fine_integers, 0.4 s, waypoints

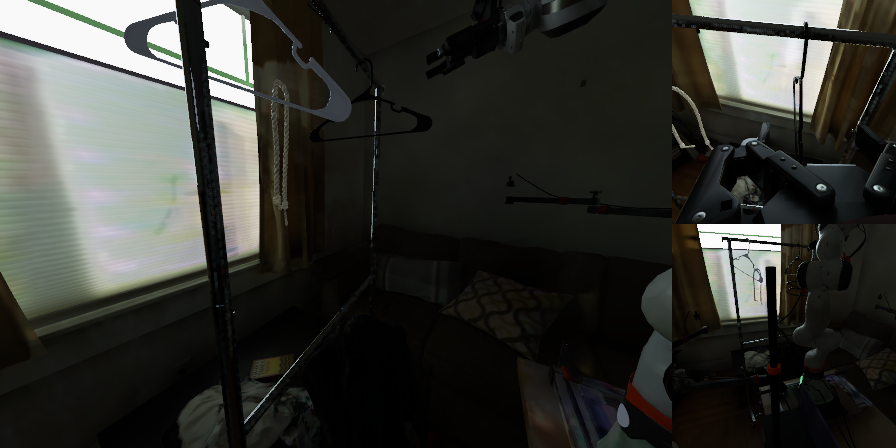R 458 -184 1126, 92 22 -32, 25 -97 3, 85. Camera 266 506 802, 59 -79 -18, -80 -60 0
45806,-18422,112605,-24414,-3385,-17523,8460

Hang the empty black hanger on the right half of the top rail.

45416,-18798,112730,-24835,-3098,-16891,8418
